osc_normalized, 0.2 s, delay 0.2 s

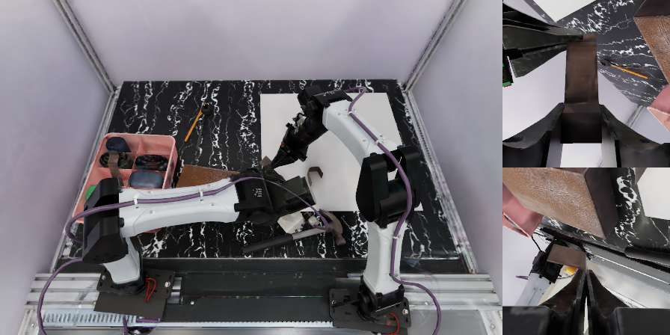R 327 -34 139, -15 59 -79, -33 -78 -52, 2. L 260 -11 200, 70 -7 -71, -52 63 -57, 29. Camera -107 -28 852, 50 7 -86, 11 -99 -1

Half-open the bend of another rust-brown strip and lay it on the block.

[-0.002, 0.001, 0.000, -0.003, 0.002, 0.003, 1.00, 0.002, -0.001, 0.002, 0.000, 0.000, 0.000, 1.00]
